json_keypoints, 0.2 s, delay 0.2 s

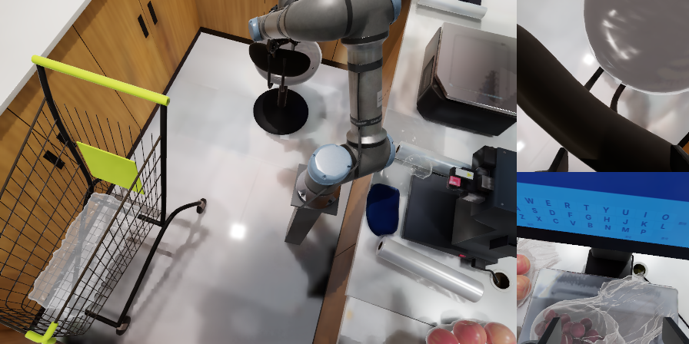R 380 -385 411, 48 1 -88, 1 -100 0, 87. L -245 931 -23, -1 1 -100, 82 57 0, 88. Camera -113 -96 1048, -9 39 -92, 97 23 0
{"right": {"points": [322.0, -385.7, 516.7, 379.0, -331.5, 411.4, 380.4, -438.5, 411.5]}, "left": {"points": [-244.0, 929.8, 97.4, -200.5, 961.8, -22.5, -288.6, 900.0, -22.6]}}

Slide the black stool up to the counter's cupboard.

{"right": {"points": [322.0, -385.7, 516.7, 379.0, -331.5, 411.4, 380.4, -438.6, 411.5]}, "left": {"points": [-265.4, 911.6, 94.5, -219.3, 938.0, -25.8, -313.1, 885.6, -25.3]}}
